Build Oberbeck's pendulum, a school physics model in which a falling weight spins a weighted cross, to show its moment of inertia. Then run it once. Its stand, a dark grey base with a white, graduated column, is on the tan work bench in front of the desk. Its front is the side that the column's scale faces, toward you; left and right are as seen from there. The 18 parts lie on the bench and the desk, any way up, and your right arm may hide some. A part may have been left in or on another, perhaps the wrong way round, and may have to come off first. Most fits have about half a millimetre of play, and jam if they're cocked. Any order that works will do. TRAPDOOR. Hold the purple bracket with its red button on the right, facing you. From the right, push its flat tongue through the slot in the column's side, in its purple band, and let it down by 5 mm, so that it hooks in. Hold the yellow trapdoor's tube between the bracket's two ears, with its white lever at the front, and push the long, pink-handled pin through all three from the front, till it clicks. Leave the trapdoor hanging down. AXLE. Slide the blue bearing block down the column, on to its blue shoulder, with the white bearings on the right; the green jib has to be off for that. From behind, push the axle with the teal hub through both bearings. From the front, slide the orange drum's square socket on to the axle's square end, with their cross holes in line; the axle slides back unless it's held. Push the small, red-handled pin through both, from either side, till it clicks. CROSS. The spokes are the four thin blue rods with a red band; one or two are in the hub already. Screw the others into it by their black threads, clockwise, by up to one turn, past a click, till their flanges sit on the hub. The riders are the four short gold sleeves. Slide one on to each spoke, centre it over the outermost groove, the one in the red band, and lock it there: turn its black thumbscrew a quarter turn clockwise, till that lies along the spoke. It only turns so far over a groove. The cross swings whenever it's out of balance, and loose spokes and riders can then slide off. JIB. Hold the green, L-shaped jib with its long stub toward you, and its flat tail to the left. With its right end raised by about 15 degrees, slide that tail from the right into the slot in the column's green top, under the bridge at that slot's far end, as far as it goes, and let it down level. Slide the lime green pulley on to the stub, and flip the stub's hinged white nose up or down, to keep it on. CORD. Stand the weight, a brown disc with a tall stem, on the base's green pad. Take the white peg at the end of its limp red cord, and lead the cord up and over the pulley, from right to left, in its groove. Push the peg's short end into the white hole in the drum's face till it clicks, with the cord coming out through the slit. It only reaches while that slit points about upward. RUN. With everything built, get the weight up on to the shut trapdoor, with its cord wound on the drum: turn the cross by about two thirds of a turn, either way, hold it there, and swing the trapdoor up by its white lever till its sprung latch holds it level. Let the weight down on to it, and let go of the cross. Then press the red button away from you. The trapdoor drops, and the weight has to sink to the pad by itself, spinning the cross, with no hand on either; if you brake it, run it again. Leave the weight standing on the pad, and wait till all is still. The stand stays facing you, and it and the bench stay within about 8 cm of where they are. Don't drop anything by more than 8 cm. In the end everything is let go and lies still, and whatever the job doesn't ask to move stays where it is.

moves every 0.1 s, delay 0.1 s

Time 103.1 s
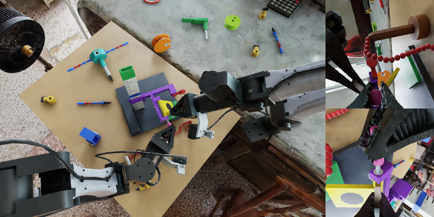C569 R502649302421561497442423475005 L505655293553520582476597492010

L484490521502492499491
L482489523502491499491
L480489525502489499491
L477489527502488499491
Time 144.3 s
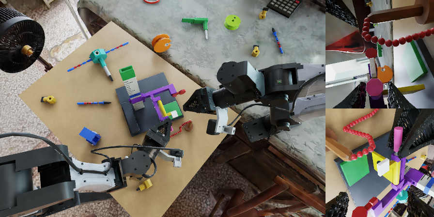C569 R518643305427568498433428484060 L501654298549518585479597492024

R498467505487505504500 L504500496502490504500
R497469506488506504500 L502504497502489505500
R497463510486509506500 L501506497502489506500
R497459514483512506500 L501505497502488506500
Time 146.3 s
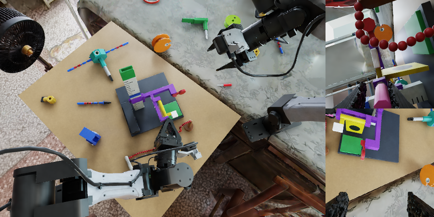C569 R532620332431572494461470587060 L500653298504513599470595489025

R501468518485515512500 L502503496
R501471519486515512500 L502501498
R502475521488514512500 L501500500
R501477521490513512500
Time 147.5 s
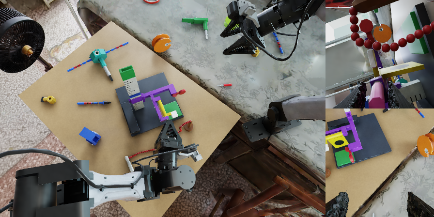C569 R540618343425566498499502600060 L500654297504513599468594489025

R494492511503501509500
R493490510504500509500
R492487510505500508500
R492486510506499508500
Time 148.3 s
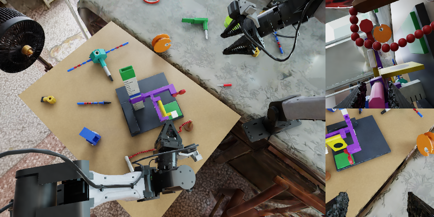C569 R539618344422562499501503600060 L500654297504513599468594489025

R496493505503500503500
R498495503
R499497502
R500498501
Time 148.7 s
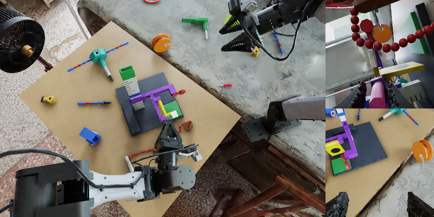C569 R538616346420560500500501600060 L500654297504513599468594489025

hold
hold
hold
hold
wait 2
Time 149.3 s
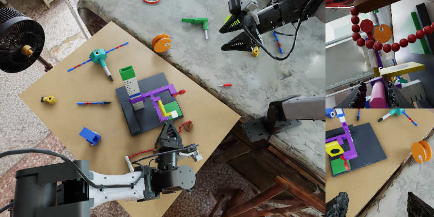C569 R538616346420560500501500600060 L500654297504513599468594489025

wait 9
L500501500500500500494
L500500500500500500494
L500500500500500500488
L500500500500500500490
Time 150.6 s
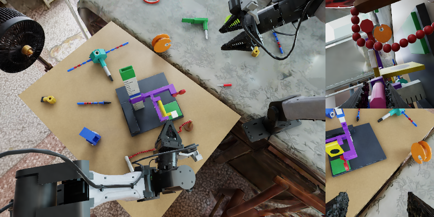C569 R538616346420559500501500600060 L500654297504513599468594489017

L500500500500500500492
L500500500500500500494
L500500500500500500495
L500500500500500500495
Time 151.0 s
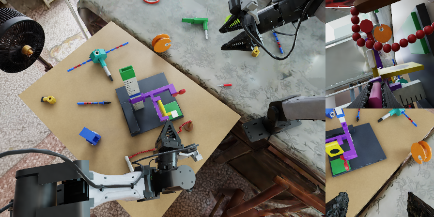C569 R538616346420559500501500600060 L500654297504513599468594489011

L500500500500500500504
hold
hold
hold
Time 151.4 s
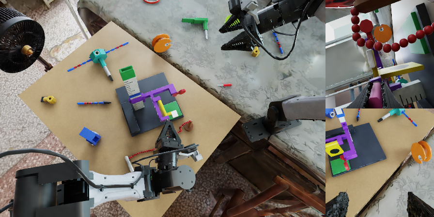C569 R538616346420560500501500600060 L500654297504513599468594489011

L497500502501499500500
L494499505501497500500
L492498506502496501500
L490498507502495501500
L487497509502494501500
L485497511503493501500
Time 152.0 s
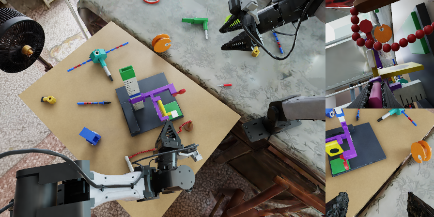C569 R538616346420560500501500600060 L500654297504513599468594489011

L482496513503492501500
L479495515503490502500
L477495518504489502500
L474494520504487503500
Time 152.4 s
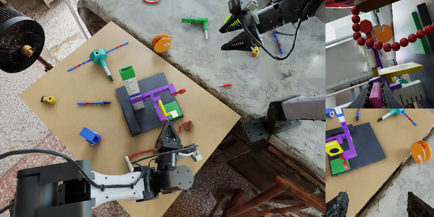C569 R538616346420560501501500600060 L500654297504512599468594490011

L472494521504486503500
L469493523504485503500
L466492525504483503500
L464492526505482503500
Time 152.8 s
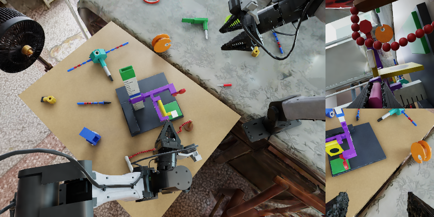C569 R538616346420560501501500600060 L500654297505512599468594490011

L462492528505481503500
L459491529505480503500
L459491530505479503500
L457491531505478504500
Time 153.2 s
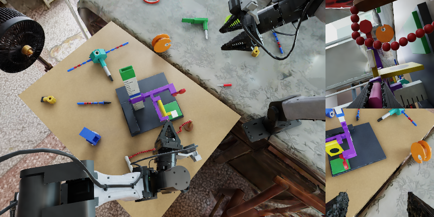C569 R538616346420560501501500600060 L500654298504511599468594491011

L456491528505477504500
L455491528505477504500
L455491528505477504500
L456491528505477504500
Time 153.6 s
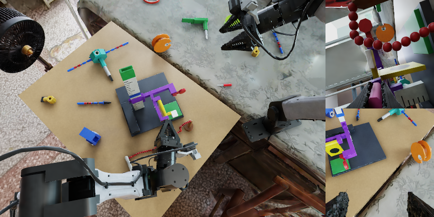C569 R538616346420560501501500600060 L500654298504510599468594492011

L456490527505477504500
L456490528504477504500
L456490527504477504500
L456490527504477504500
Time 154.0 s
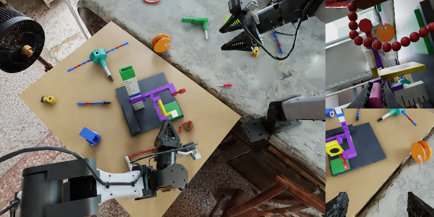C569 R538616346420560501501500600060 L500654298504510599468594492011

L456490528504477504500
L456490528504477504500
L456490528504477504500
L456490527504477504500
L456490528504477504500
L456490528504477504500
L456490527504477504500
L456490527504477504500
L456490528504477504500
L456490527504477504500
L456490528504477504500
L456490528504477504500
L463492523504481503500
L470494518503485502500
L470494519503485502500
L476495516502487502500
L480496513502490502500
L484497511502492501500
L484497511501492501500
L487497509501493501500
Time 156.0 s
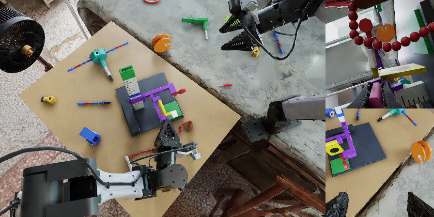C569 R538616346420560501501500600060 L500654298504510599468594492011

L489498508501494501500
L492499506501496501500
L494499505501497501500
L496500503500498501500
L498500502
L498500503
L498500503
L498500503
L498500503
L498500503
L498500503
L498500503
L498500503
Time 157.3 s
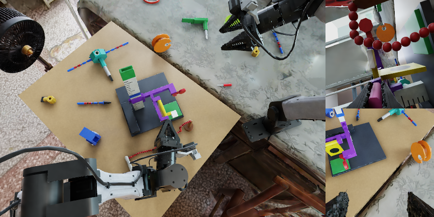C569 R538616346420560501501500600060 L500654298504510599468595492011

L498500503
L497495501501498499514
L496491499502497497514
L494489498502497498510
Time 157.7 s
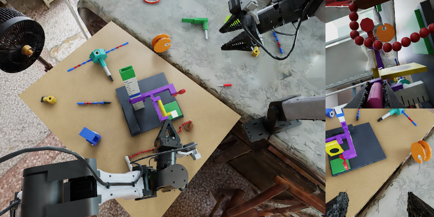C569 R538616346420560501501500600060 L500654298504510599468594492023

L494488497502496498500
L494489494502497498500
L494489490502497498500
L495487486502497497500
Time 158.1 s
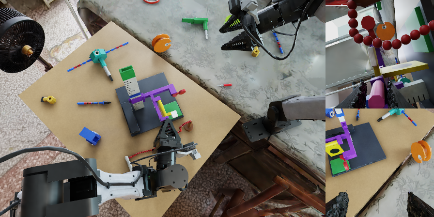C569 R538616346420560501501500600060 L499653298503509600468594492024

L495486482502497496500
L499484479501498495500
L501481478501499494500
L501480480501499493500
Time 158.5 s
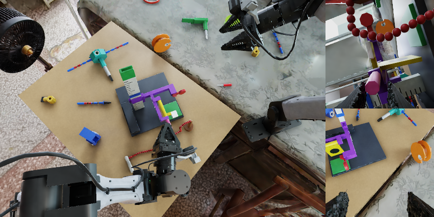C569 R538616346420560501501500600060 L499654293502509600467594492024

L501480482502499493500
L500485483501500495500
L501487483501501496500
L502490485500501497500
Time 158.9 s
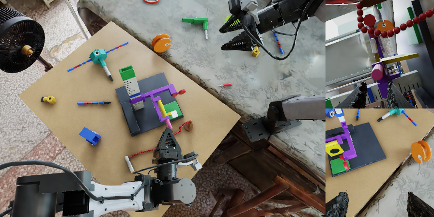C569 R538616346420560501501500600060 L499654289503509600467594492024

L503492486500500497500
L503490489500499497500
L502490490
L499491491499499499528
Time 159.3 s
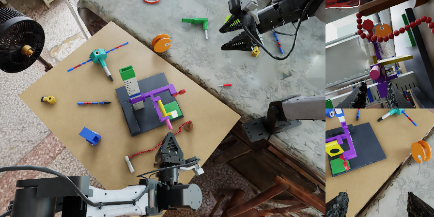C569 R538616346420560501501500600060 L501654287504511599468594491024

L498492491499500500528
L498492491499500501514
L497492491
L497489492498500501500
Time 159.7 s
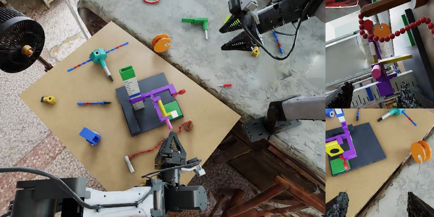C569 R538616346420560501501500600060 L501653286502513599467594489051

L496488494
L494485496497499501500
L491483498496499501500
L490481499495498502500
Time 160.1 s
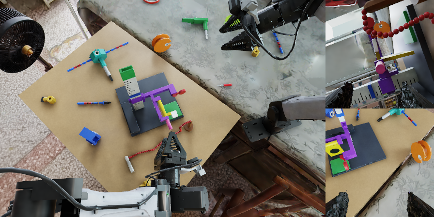C569 R538616346420560501501500600060 L501651286501515599466593486051

L488483499495498503500
L485482499494498504500
L482482500493497505500
L477480502491496507500
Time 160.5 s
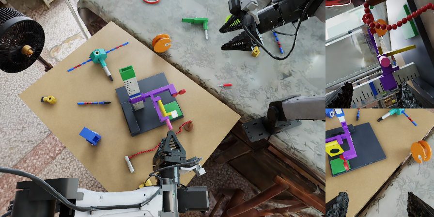C569 R538616346420560501501500600060 L499650285498520598462591481051

L474475504490494507500
L465471508487492509500
L457470509484490511500
L451471510482489513500
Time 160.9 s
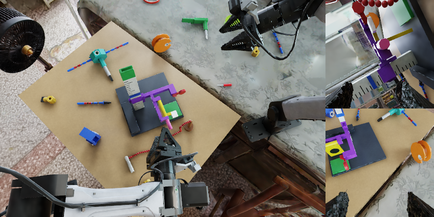C569 R538616346420560501501500600060 L492646287490531595457585468051

L449473510480488513500
L447478507478489514500
L446482505477490514500
L446487501475492514500
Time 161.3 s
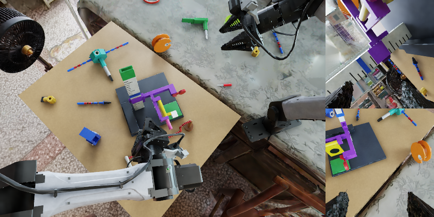C569 R538616346420560501501500600060 L479641292474546585456572447051

L446490498473493514500
L448493495472495513500
L450495493471497512500
L452497490470499510500
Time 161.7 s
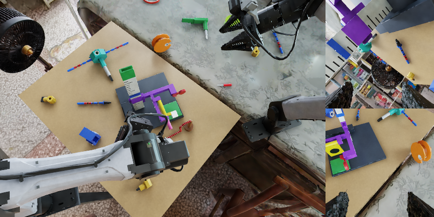C569 R538616346420560501501500600060 L467639294464562570457555429051

L452499487469501508500
L454500484468502506500
L456500481468504504500
L462502479469506500500
